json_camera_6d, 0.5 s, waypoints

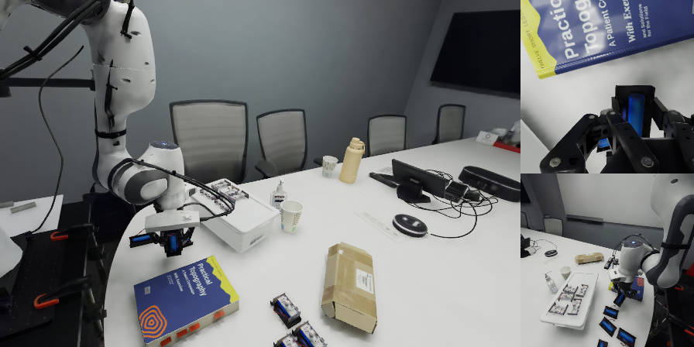R -273 233 797, -8 89 45, -95 7 -31, 43. Camera 664, 8 -89 -45
{"arm": {"position": [-0.273, 0.233, 0.797], "rotation": [0.302, 0.448, -0.842, -0.950, 0.066, -0.306], "gripper": 0.043}}

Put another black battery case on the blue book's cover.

{"arm": {"position": [-0.202, 0.257, 0.729], "rotation": [0.329, 0.446, -0.833, -0.940, 0.070, -0.333], "gripper": 0.002}}
